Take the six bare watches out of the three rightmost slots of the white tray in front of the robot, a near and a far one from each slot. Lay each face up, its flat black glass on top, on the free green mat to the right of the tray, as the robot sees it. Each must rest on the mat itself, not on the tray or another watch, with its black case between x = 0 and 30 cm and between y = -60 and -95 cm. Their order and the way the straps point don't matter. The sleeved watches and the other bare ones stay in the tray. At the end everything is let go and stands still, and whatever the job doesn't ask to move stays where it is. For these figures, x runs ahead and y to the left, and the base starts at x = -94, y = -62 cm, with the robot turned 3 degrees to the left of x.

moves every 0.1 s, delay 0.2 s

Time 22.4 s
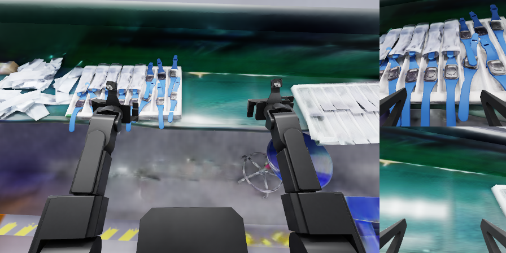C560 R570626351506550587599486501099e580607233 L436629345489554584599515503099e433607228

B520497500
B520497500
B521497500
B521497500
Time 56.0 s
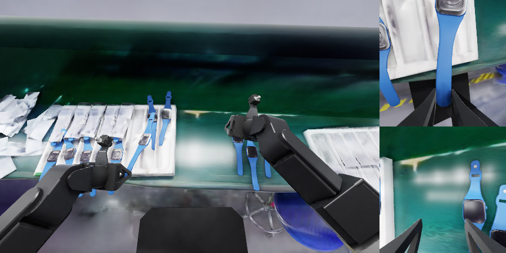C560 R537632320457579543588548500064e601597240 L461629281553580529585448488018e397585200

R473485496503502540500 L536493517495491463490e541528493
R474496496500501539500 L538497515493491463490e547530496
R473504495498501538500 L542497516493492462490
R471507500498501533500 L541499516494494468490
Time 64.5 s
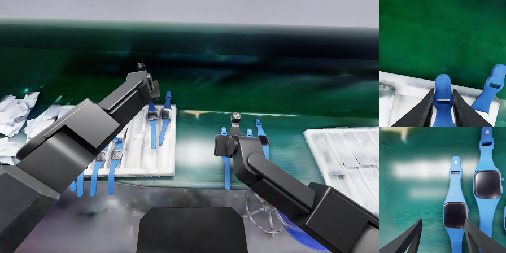C560 R531639311476587542596527499057e596599242 L460639361504594535597488520025e426583277

R496473505503502534508e498504460 L528476484503504463490
R493476507503502534500e491506466 L528481485503504462490e502525466
R488486508501503535500 L525486486502503462490e510525470
R486495507500502534500 L532490486501503460490
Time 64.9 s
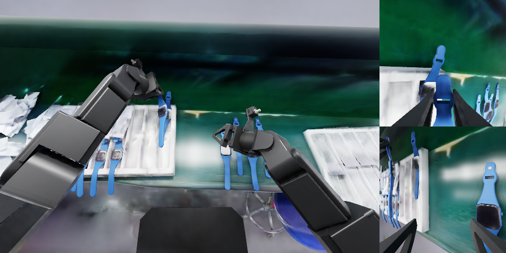C560 R526626312433560544568574501071e598601228 L472628356555575537577438511025e421588266

R485502509498502533500 L535497484500504462490
R482505510498501532500 L533503482498504463490
R481509510498501526500 L532506482497503468490
R481510512498501521500 L533507484496502473490
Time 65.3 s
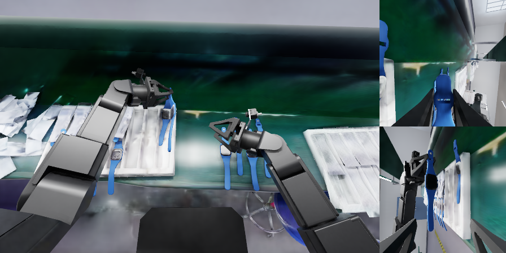C560 R517621314412517543520598502071e590605223 L486622350590527533529404502025e428596258

R484504514499500513500 L529504486497502483490
R486503514499500505500 L524504490498501491490
R492498508 L512499495500501496490
R496497503 L506499499
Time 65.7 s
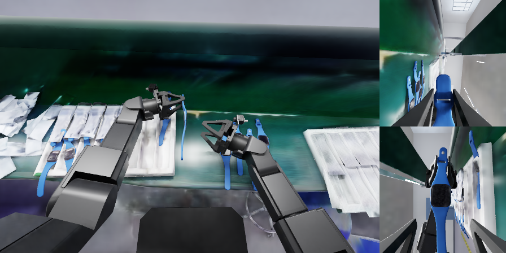C560 R510624318410500544500600500071e581608225 L497624344595503531502400504025e437600256

R498497501 L503498500
R499497501 L503497500
R499497502 L503497500
R499497501 L502498500
R499497502 L502498500
R499498501 L502498500
R499498501 L502497501
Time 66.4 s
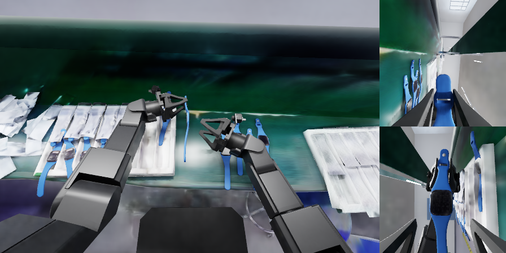C560 R510624319410500544499600500071e579608226 L498624344595502530501400504025e439601256

L501498501
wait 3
R489498506499500500500
R478497512498500500500
R470494515
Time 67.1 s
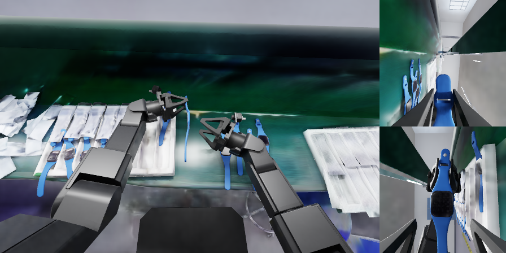C560 R509624319410500544500600499071e578608228 L499624344595502530500400504025e439601256

R470496514
R479501510499500499489
R486503506498500499489
R493502502500500499460
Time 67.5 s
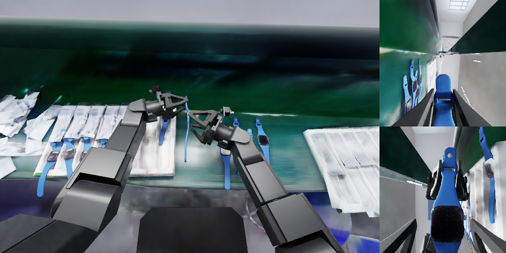C560 R498622325410499544498600498066e573609233 L499624344595502530500400504025e439601256

R497501501500500499460
R499501500500500499460
R499498500500500500461
R499499500500500500461 L499500500500500500520
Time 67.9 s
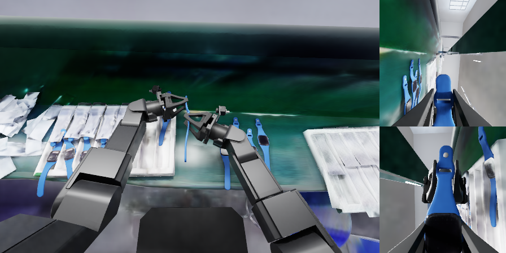C560 R496623325410500544499600497040e571609234 L499624344595502530500400504025e439601256

R499499501501500500461 L499500500500500500520
R508499500500500494490 L490499501501500505517
R517500500500501489490 L482498503501500511500
R528494499503500477490 L472495510504500524500
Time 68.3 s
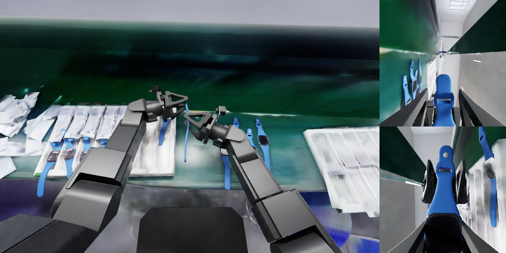C560 R496625325410505544503600494040e573608235 L499624344595503530502400505042e437601256

R535499498502500465490 L467494515507500535500
R533492497504499460490 L472488519509502540500
R527491496504498458490 L479482526510503543500
R520490499505496458490 L486481529511504544500
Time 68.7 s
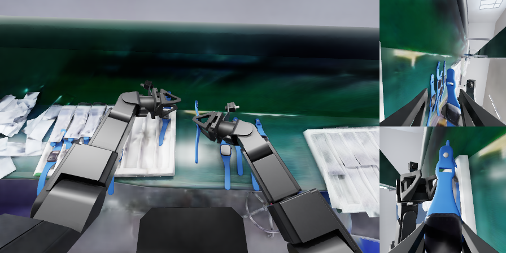C560 R510631325424548544550586492040e582606238 L487629347583547530548412506042e429596259

R518496500504496457490 L488487527509504544500
R514509497501496457490 L489497525507503544500
R511519495500496457490 L489503526506503544500
R507533496499496466490e484492532 L494516525504503534500
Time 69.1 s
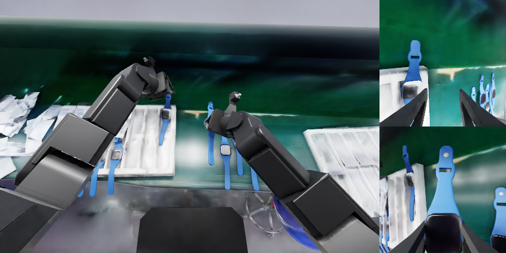C560 R520632325469583546593538495040e587600252 L479627359536586536593462498042e427586273

R507546497498498475490e479500514 L498528522502502525500
R505546493496501487490 L493535511499499515500
R502538494497499495490 L493534502497499505500
R504520496 L492520500498499502500
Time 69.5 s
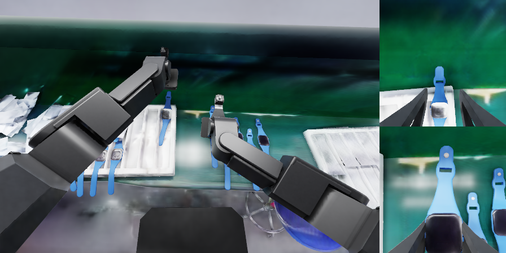C560 R522645326500588548600501499040e582598262 L478634368503592540600499495042e434579285

R505511494497502499490 L495509498
R502504496
R501503497
R501503497
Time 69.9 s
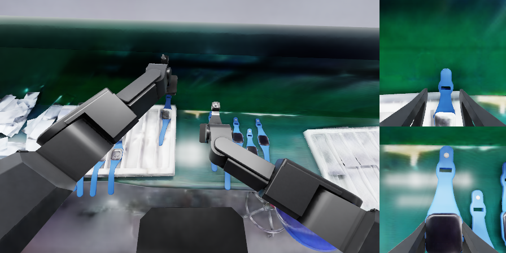C560 R522649326501588547600500498040e580599261 L476639368501592539600500496042e436579286

R501503497
R501502497
R501502497
R500501498
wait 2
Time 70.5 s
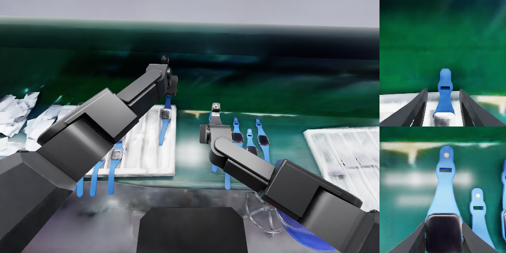C560 R522650325501589546600500498040e580599261 L476639368501592538600500496042e437579286

hold
R500504500 L501508500
R499509500 L502517500
R500512499 L502521498
R500512498 L499521497
R501508499 L497517497
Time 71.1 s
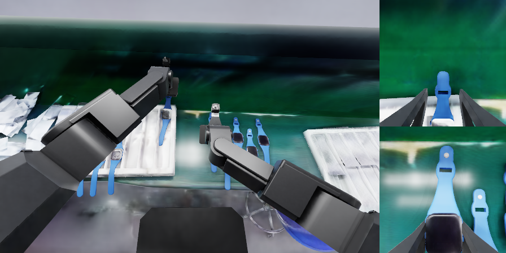C560 R522653325500588547600500498040e580599260 L478643369502592540600500495042e439579286

R501506499 L496513497
R500503500500501501518 L498507497499500500460
R500502499499501500518 L499504498499500500460
R499501499499500500516 L499501498499500499472
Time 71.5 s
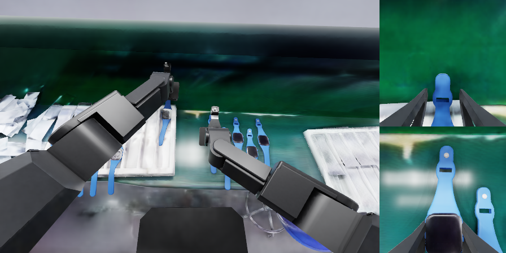C560 R523655325501588547600500498040e579600259 L477648369501592539600501495028e441579286

L499499498499500499475
R500487500 L499486498500500500475
R500475500 L499475498500500500475
R497459502504498512500 L504462499501502485490
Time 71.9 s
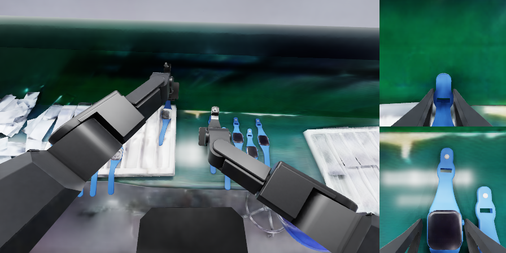C560 R523656324502590543600500496056e580600259 L477648368501593537600500496025e439579286

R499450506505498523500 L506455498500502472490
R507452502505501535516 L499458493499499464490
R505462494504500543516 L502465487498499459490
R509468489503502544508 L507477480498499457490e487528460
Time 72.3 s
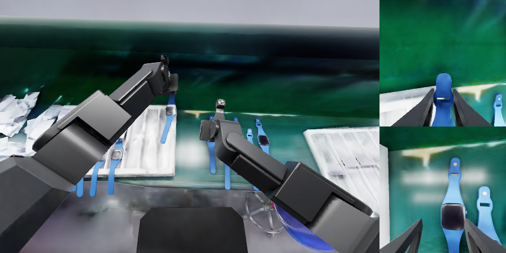C560 R518640324470585544594533500064e586600252 L483633365536587534593464494025e432583280

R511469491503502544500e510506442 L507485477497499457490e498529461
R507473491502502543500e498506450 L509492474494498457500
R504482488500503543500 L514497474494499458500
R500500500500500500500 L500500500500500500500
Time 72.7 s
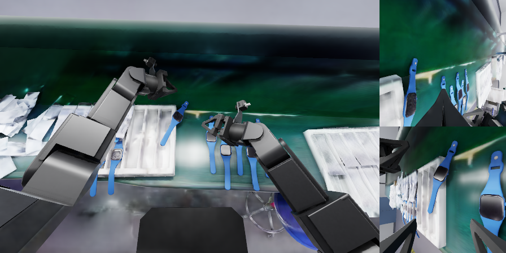C560 R518625319422544545550586503071e593603233 L490623356583547530551414493000e428591268

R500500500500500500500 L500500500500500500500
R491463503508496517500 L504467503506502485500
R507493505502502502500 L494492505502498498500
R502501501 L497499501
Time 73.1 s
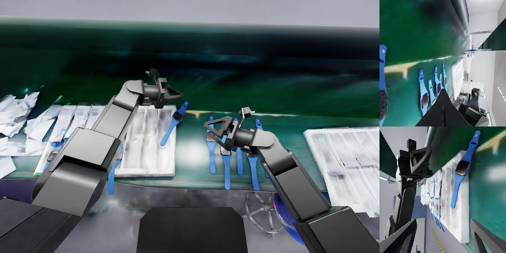C560 R517621318415528544533594504071e592604227 L493621353591531529534406493000e431594264

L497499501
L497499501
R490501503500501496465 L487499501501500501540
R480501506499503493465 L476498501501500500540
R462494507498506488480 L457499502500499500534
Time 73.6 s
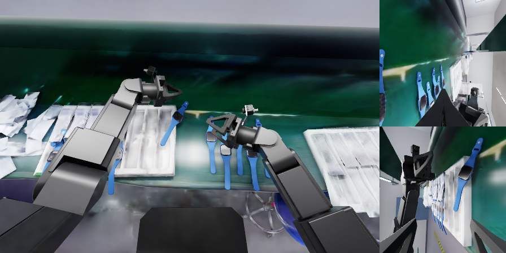C560 R518624318417533546537593501057e589605227 L493621353591531528534406492009e430594264

R452486513498509481500 L439501503499498501514
R444478514499511477500 L426503504499497502500
R442479516499512473500 L423502504499497502500
R437487513497511474500 L429499505500497502500
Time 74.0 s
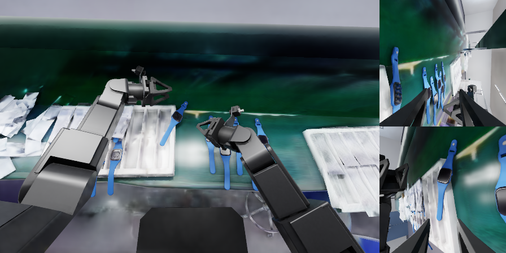C560 R506630322443562554565574483036e575606236 L476621351592530527533406492042e423592262

R438497515496512473500 L436497506501497501500
R460505507496505484500e453486538 L462498505e483486505
R481504501498498496500e489492517 L481500504e490491503
R498522504499503493500 L484499500
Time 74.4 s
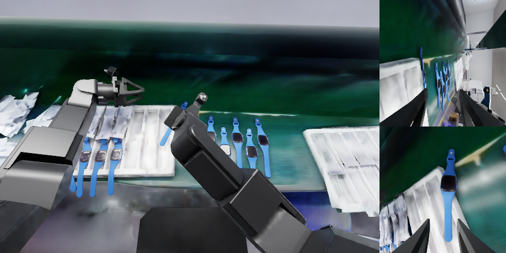C560 R483626326475577558582549470036e552605253 L454621352591530529533406493042e415588262

R498519506499503493500e492496507 L487498501e493493503
R491511499497500498500e495495509 L487498503e493493502
R498494505e505495512 L491497502e495495502
R501493505e507495512 L493497502e496496501
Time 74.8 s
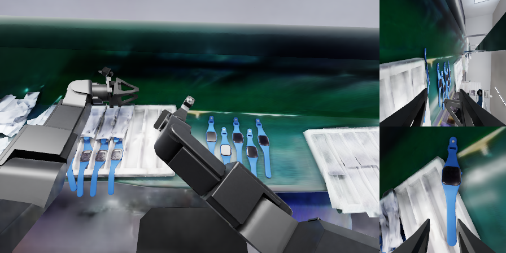C560 R482633325481580556583544465036e547603257 L452622351591531529534406493042e413586263

R504496504e509496510 L494497501e496496501
R503495504e508496509 L493497501e496496501
R501494503e507495510 L494497501e497497501
R500495502e507495510 L497496502e499498501
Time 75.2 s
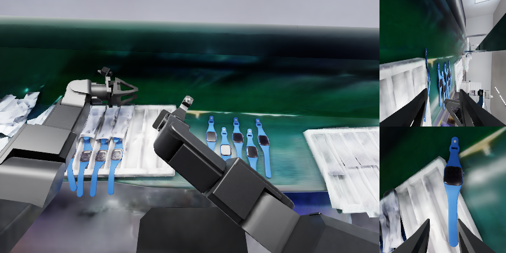C560 R483633326482580557583543466036e548602260 L451622351591531529534406493042e412585263

R501498501e507495509 L499497501e500499501
R489515504499502495500 L490498501
R488515503499502496500e484494507 L491499500e496495502
R488522497496501498500 L492500501
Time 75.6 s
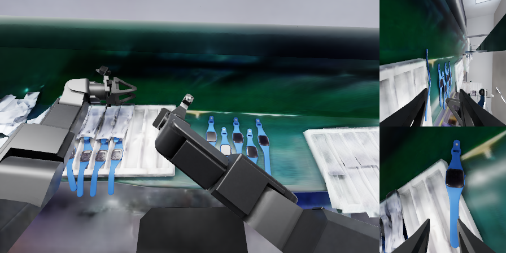C560 R483632328484578560584543467036e548601262 L450621351591531528535407492042e411585263

R497522500 L498501499
R501521497497501499500 L501502499
R500512495497502500500 L501502499
R497506494
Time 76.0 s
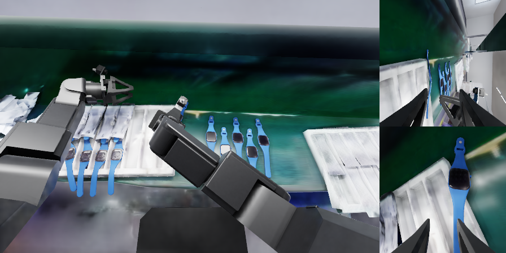C560 R480638329485579559585541467036e545600262 L448621352590531529535407493042e410584263

R497506494
R497505494
R497505495
R498503496
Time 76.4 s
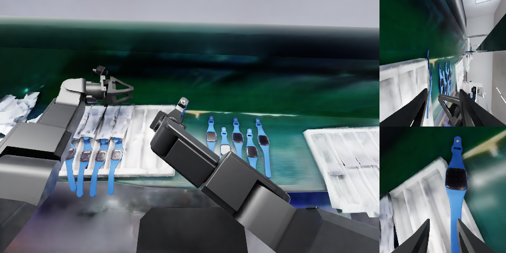C560 R480639329485579559585541466036e545601262 L448621352590531529535407493042e410584263

R499502497
R499501498
hold
hold
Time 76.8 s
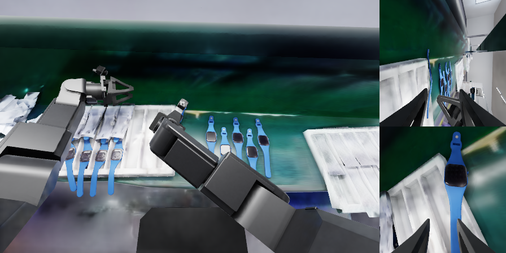C560 R479640328485580558584541465036e545601262 L448621352590531529535407493042e410584263

hold
hold
R508501509500500500520
R516502518500501501520
R531505533500503501510
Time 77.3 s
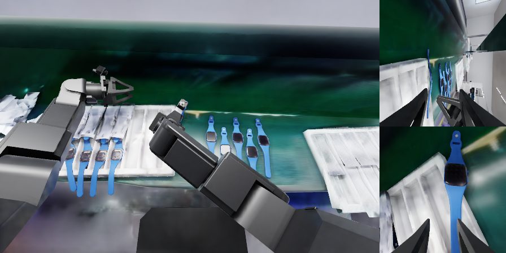C560 R479640328484580557584541465045e546600263 L448621352590531529535407493042e410584263

R543506547502505500500
R537510543502505499500
R523515529501503499500
R509516515
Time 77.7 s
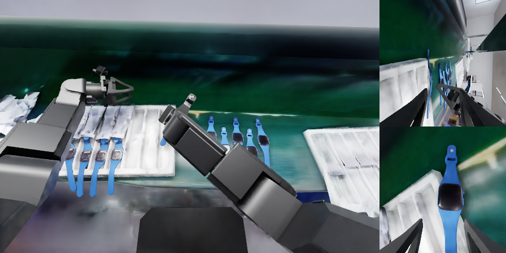C560 R488643341484579559581544462055e549599266 L448621352590531529535407493042e410584263

R504515508
R497508507e497493511
R495505507e497492512
R500501510
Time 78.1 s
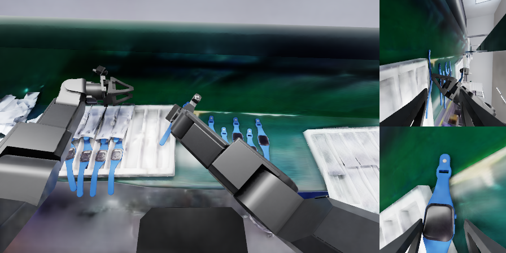C560 R489651343484581557580544460055e550598268 L448621352590531529535407493042e410584263

R501500507
R498498505
R498496505
R499496505500500500460
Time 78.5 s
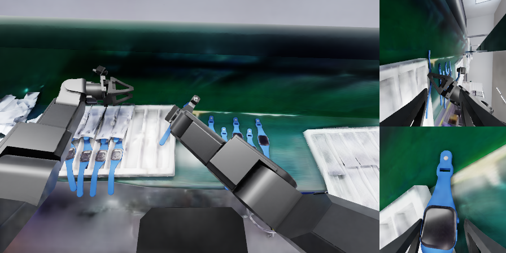C560 R489653344485580558581543461055e549597270 L448621352590531529535407493042e410584263

R500496505500500500460e503495507
R503499503500501499460e504496506
R503498504501499499460
R503499503501500500460
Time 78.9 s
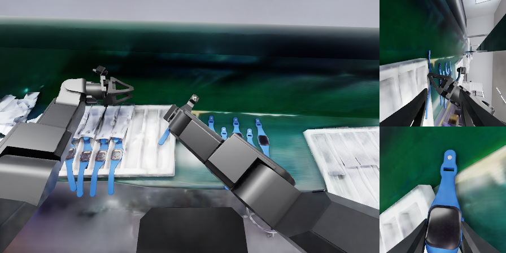C560 R487652345485580558581544461042e548596271 L448621352590531529535407493042e410584263

R504499503
R503499502
R504488499
R506478496
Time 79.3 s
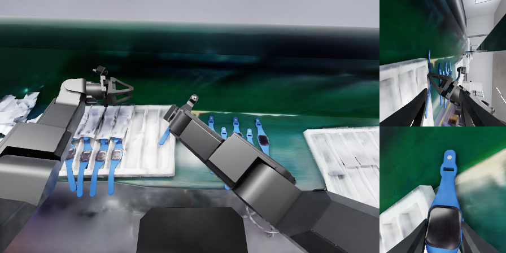C560 R487652345485580558581544461042e550596271 L448621352590531529535407493042e410584263

R511467484502497499490
R511460470503495498490
R513467459504485489490
R513477454504477481490
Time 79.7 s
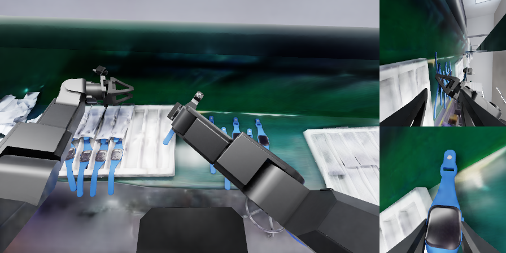C560 R495644339490582557584538461042e557595272 L448621352590531529535407493042e410584263

R517486457505473477490
R517487463506472477490
R514500464505480484490
R511514462503487492490
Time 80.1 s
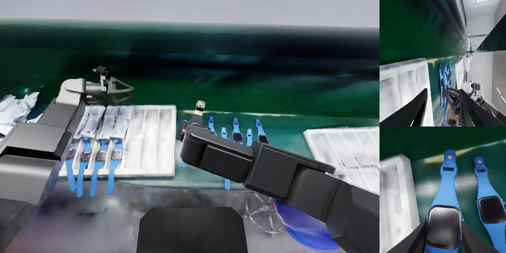C560 R506641321499583556599507491042e570592276 L448621352590531529535407493042e410584263

R505523471500495498490
R501526480498498500490e503518473
R499512494e499512483
R500505498
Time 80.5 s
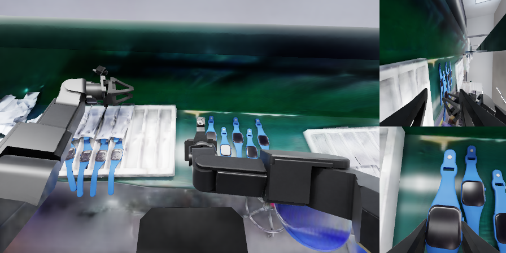C560 R509648311498580559600499504042e575591276 L448621352590531529535407493042e410584263

R495499499
R495497500
R494497500
R495497500
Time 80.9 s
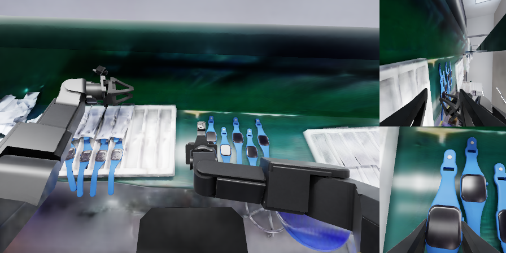C560 R511650311500581559600498503041e575594273 L448621352590531529535407493042e410584263

R494497499
R496498499
R497499499
hold
hold
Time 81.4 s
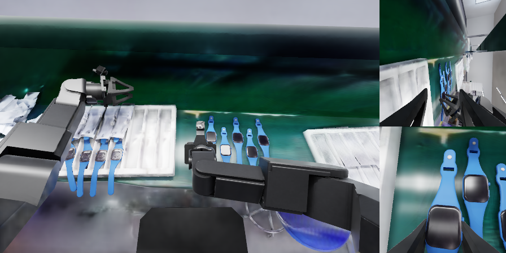C560 R510650311499581559600499502041e575594273 L448621352590531529535407493042e410584263

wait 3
R500504497497497500490
R500508494495494500490
R504509497497496499490
R509509501
R509509502
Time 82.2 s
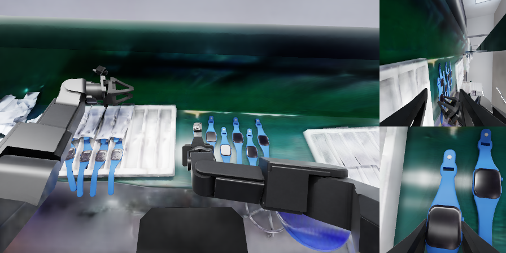C560 R507652308494584554600502508041e575594273 L448621352590531529535407493042e410584263

R509508500
R508506500499500498516
R507505499499500499516
R507504500500500499515e504503493
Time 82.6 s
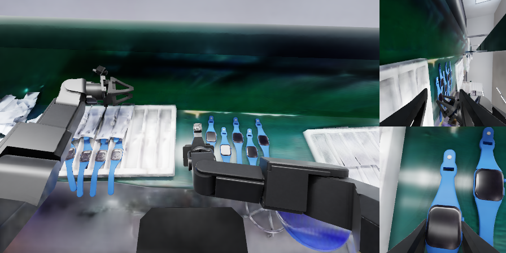C560 R507653309494583555600501509042e575594272 L448621352590531529535407493042e410584263

R509504500e504503493
R510497497
R509486497
R503467494
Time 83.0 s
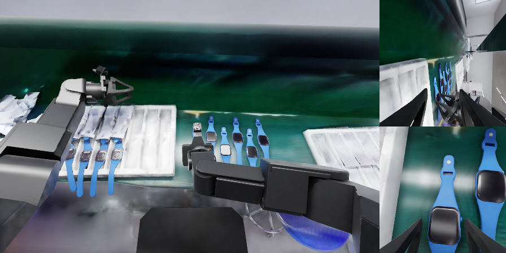C560 R508653309495584554600501507056e576593273 L448621352590531529535407493042e410584263

R497451495502498501500
R494447490503497502500
R494452483503496502500e501499500
R495469478501496502500
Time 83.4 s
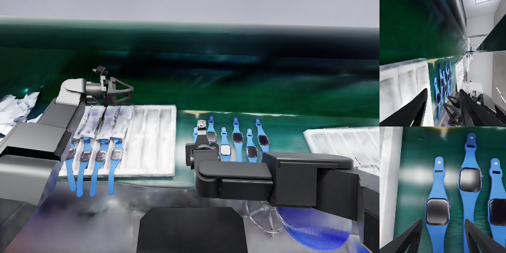C560 R510639306499584554600498505056e576590276 L448621352590531529535407493042e410584263

R501490472496499500500
R503495485
R503501496e504503493
R503500499e504502495
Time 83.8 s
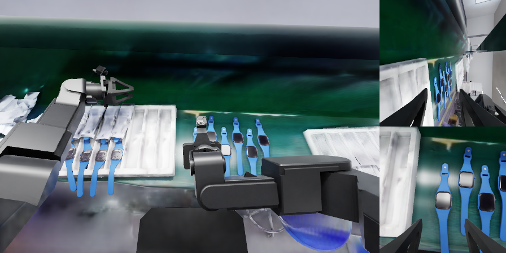C560 R509629300495584555600500508056e576591276 L448621352590531529535407493042e410584263

R503501498
R503499500
R503499500
R503500500
